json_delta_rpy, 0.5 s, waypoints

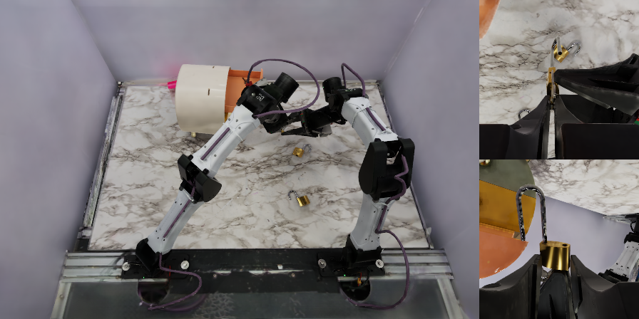R 402 -111 176, 8 72 -69, -95 -16 -28, 31. L 394 -91 197, 49 -24 -84, 31 -85 43, 5. Camera -154 49 962, 49 -1 -87, -1 -100 0

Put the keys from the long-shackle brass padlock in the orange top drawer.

{"right": {"position": {"x": -1.8, "y": 3.2, "z": 0.5}, "rotation": {"roll": 1.3, "pitch": 0.2, "yaw": 1.0}, "grip": 0.00}, "left": {"position": {"x": -4.1, "y": 12.2, "z": 4.6}, "rotation": {"roll": 2.6, "pitch": -0.5, "yaw": 2.8}, "grip": 0.00}}
